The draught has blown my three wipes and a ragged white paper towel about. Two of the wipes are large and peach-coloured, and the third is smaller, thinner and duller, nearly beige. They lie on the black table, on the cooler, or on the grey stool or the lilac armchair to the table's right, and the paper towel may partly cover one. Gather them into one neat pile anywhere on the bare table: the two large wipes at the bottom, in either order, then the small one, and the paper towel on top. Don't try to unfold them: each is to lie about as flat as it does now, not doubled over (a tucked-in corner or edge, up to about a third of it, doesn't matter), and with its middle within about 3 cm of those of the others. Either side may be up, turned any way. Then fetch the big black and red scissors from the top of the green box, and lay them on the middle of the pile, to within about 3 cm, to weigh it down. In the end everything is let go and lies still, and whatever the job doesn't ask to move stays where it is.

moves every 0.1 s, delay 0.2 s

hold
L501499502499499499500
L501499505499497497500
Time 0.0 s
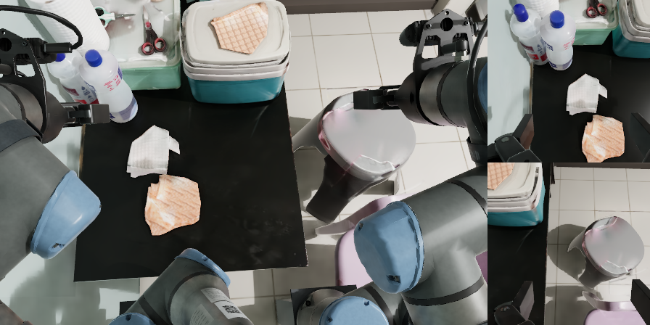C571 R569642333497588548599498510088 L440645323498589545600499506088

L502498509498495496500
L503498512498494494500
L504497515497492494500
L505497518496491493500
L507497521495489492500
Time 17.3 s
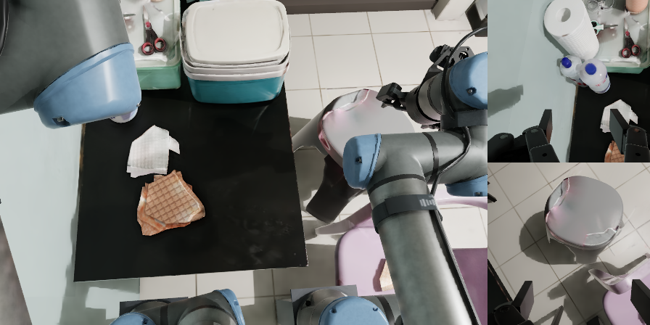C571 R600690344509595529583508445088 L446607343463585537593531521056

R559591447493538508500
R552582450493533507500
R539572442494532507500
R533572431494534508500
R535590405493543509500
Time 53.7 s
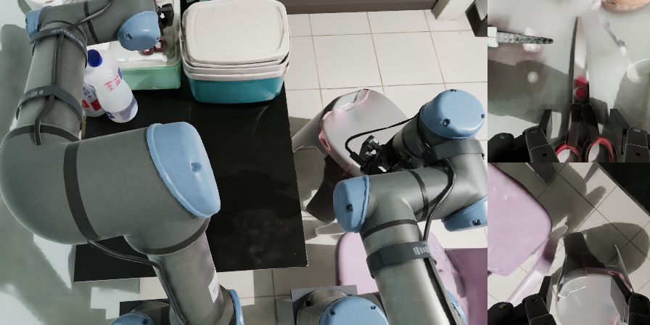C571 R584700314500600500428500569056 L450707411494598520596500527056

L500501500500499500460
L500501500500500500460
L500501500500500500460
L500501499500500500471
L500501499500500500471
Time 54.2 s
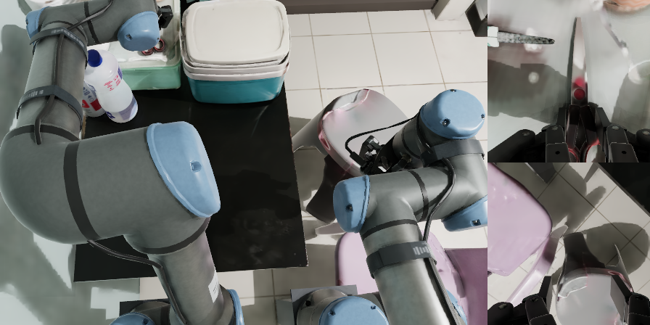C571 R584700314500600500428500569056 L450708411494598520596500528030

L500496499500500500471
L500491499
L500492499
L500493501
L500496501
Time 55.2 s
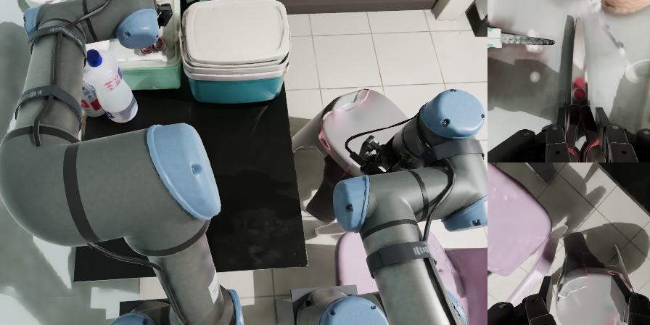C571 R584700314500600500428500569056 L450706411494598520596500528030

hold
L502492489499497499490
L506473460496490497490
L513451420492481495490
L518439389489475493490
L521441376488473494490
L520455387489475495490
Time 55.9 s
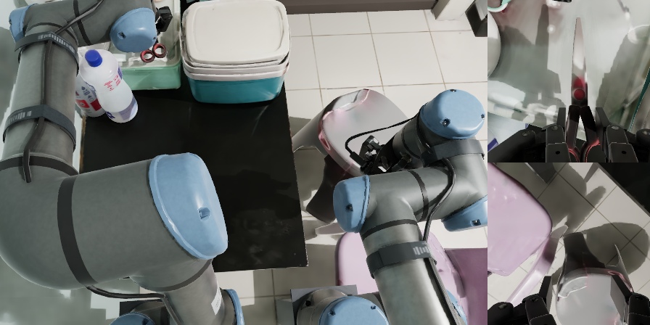C571 R584700314500600500428500569056 L453694392496599513591498542030

L515473421493482497490
L507490463497491499490
L501499491
hold
hold
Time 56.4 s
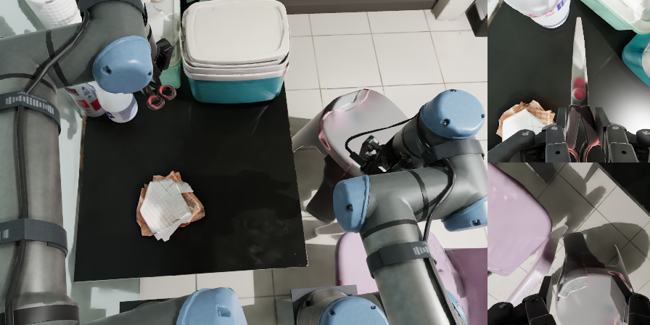C571 R584700314500600500428500569056 L461678356500600500575500566030

hold
L500504498
L501511493501497501490
L503521486502494503490
L504530477504490505490
L505539469506487506490
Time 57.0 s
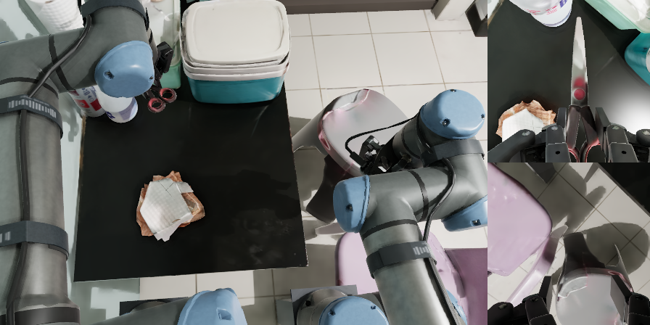C571 R584700314500600500428500569056 L461681354499600501574500567030

L506546461507485506490
L507550455509484507490
L507552450509483507490
L505552447511482506490
L504551445510482505490
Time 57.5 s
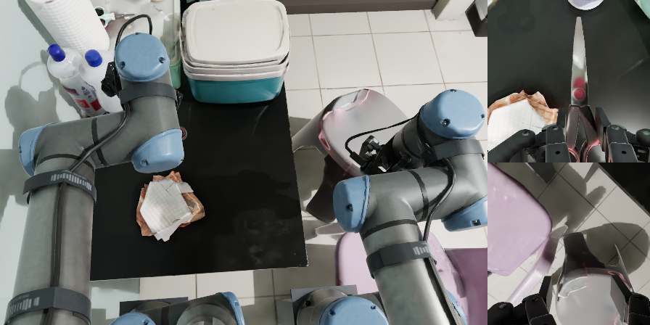C571 R584700314500600500428500569056 L464700338488599510558499582030

L504547445511484504490
L504541449510485503490
L502534455509488502490
L501526465506490502490
L500516478504494502490
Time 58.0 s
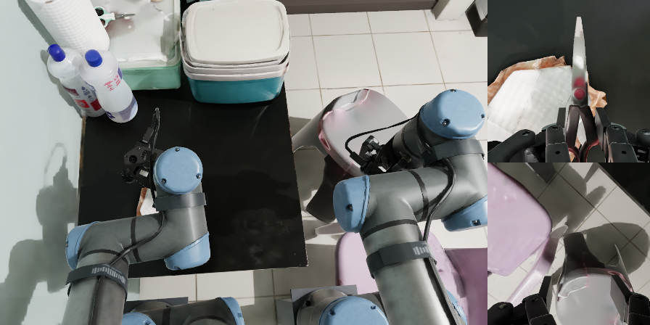C571 R584700314500600500428500569056 L466722314477595521535488593030

L501507491502497501490
L500501498
hold
hold
hold
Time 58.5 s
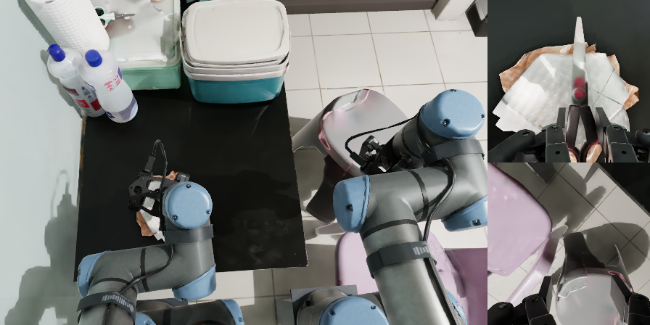C571 R584700314500600500428500569056 L467727306473594523528484595030

hold
L500505500
L500508500
L500511500
L500509500
L500509500
L500508500
L500507499
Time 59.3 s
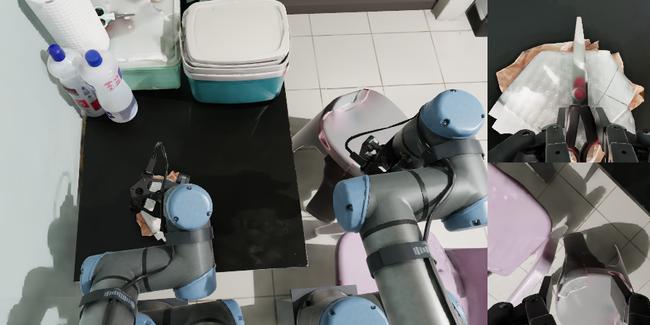C571 R584700314500600500428500569056 L467730306474593524528484595030

L500504499
L500502500
L500501500500500500527
L500501500500500500527
L500500500500500500527
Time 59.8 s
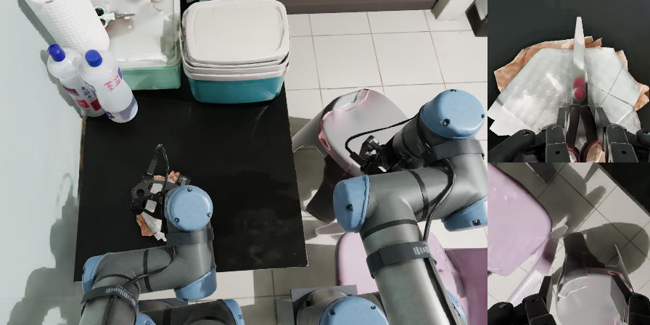C571 R584700314500600500428500569056 L467733306474594524528484595030

L500499500500501500521
L500493500500500500540
L500487500500500500531
L500483501500500500531
L500488500500500500520
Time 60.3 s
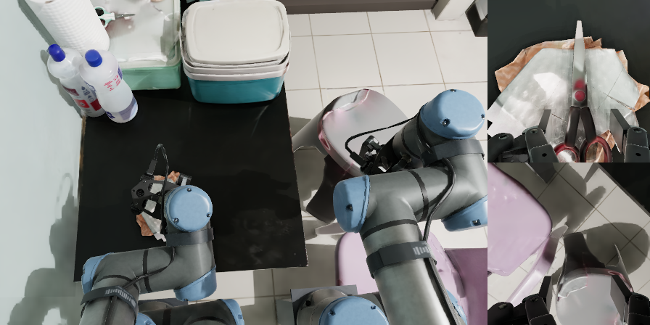C571 R584700314500600500428500569056 L467732306474594523529484594057

L500494500500500500508
hold
hold
hold
L498496502
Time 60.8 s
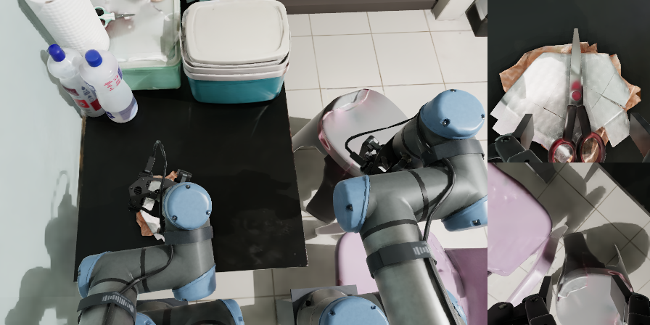C571 R584700314500600500428500569056 L467728306474594523529484595088

L494486503
L488471504
L484457502
L481449498
L482446492
L485450487
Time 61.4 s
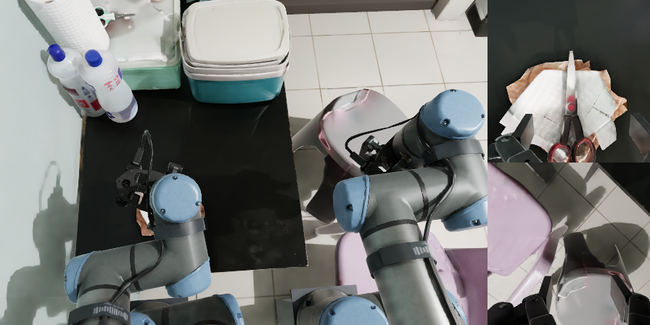C571 R584700314500600500428500569056 L462717307474594523528485595088

L490459485
L495473488
L498488494
L500497499
hold
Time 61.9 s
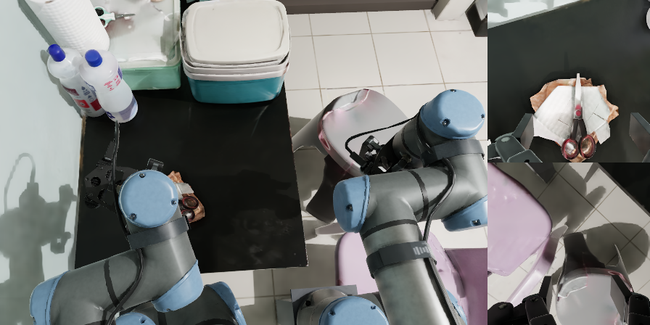C571 R584700314500600500428500569056 L457698302474594523528484595088

hold
hold
hold
hold
hold
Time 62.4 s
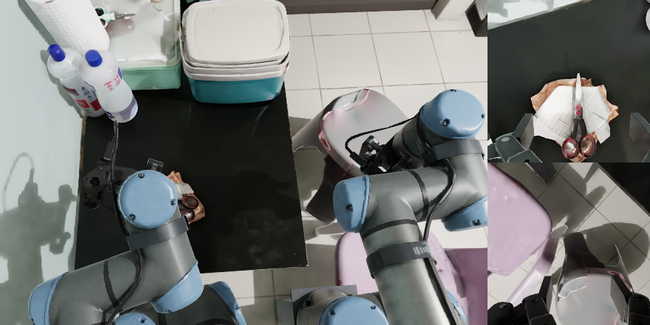C571 R584700314500600500428500569056 L457698302474594523528484595088

hold
hold
hold
hold
hold
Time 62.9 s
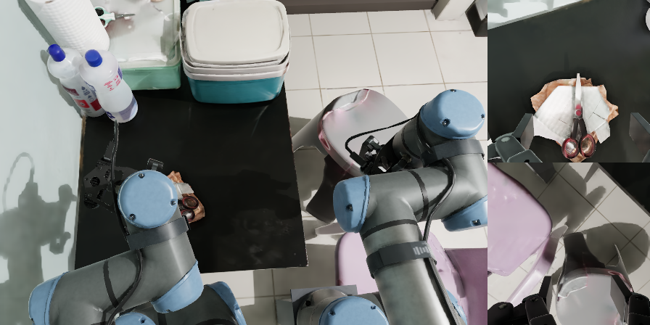C571 R584700314500600500428500569056 L457698302474594523528484595088

hold
hold
hold
hold
hold
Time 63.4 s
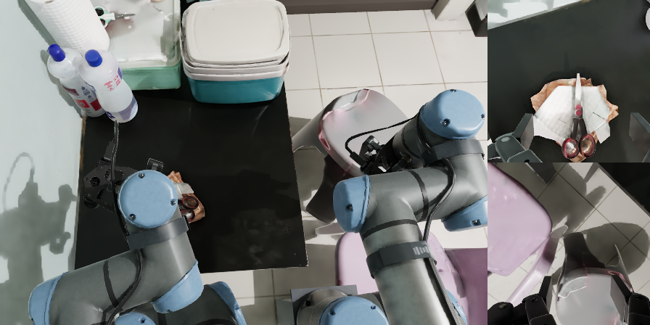C571 R584700314500600500428500569056 L457698302474594523528484595088

done
